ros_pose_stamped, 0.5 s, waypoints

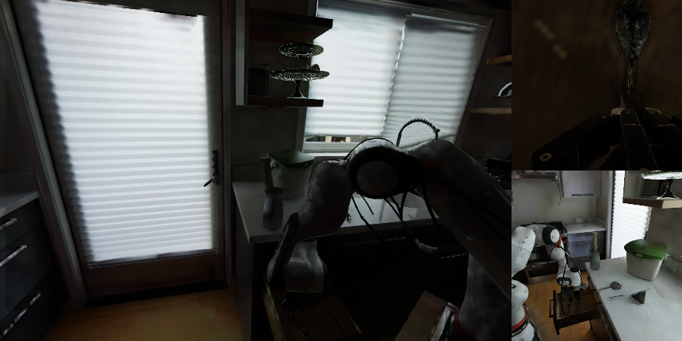R 439 130 -287, 2 6 -100, 17 98 6, 4. Camera 57 620 475, 76 -58 -29, -60 -80 3
pose: {position: {x: 0.4391, y: 0.1297, z: -0.2873}, orientation: {x: 0.085, y: 0.996, z: 0.031, w: 0.006}}
gripper: {position: 0.0040}

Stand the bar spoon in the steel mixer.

pose: {position: {x: 0.4163, y: 0.1318, z: -0.2347}, orientation: {x: 0.102, y: 0.992, z: 0.067, w: -0.019}}
gripper: {position: 0.0000}
